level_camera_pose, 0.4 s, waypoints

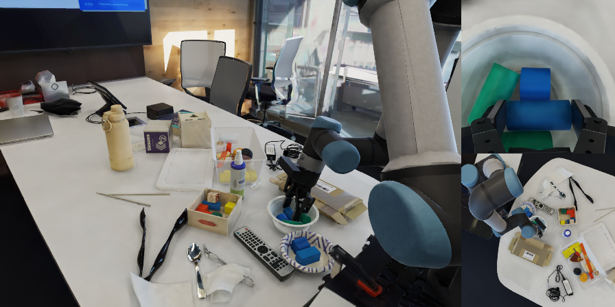R 202 570 754, -25 97 -7, -25 1 97, 56. Camera 618, 1 45 89, 100 -3 0
R551642439475597493475501597056

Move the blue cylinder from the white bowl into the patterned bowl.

R550641438475597493474501597015
